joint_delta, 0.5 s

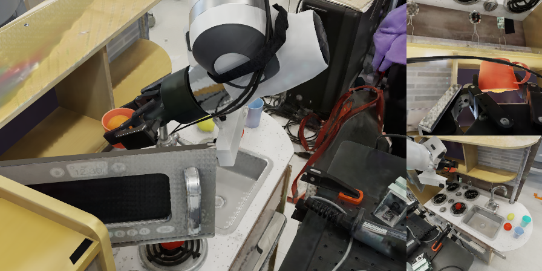R joints 31 19 -26 -130 151 153 -153, 626 68 308, 78 25 -58, -31 95 0, 57. Camera 212 517 816, 38 -65 -66, -86 -51 0

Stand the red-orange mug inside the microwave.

R525603508634508537559460
